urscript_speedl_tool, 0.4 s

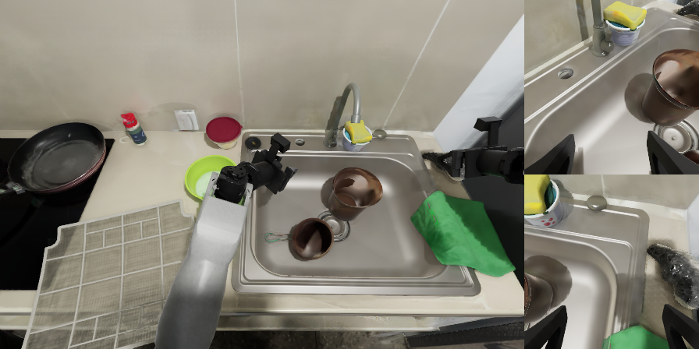R 523 535 439, -11 70 71, 99 0 16, 74. L 73 567 434, 65 46 60, 68 0 -73, 55. Base. Head 0 54. Camera 712, 1 81 58, 100 -1 0

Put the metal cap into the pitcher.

speedl(in_tool([0.000, 0.000, 0.000, 0.00, 0.00, 0.00]), a=5) # right
rq_move(44) # right
speedl(in_tool([0.000, 0.000, 0.000, 0.00, 0.00, 0.00]), a=5) # left
rq_move(98) # left
set_base([0.049, -0.002, 0.005])
set_head([0.00, 0.00])
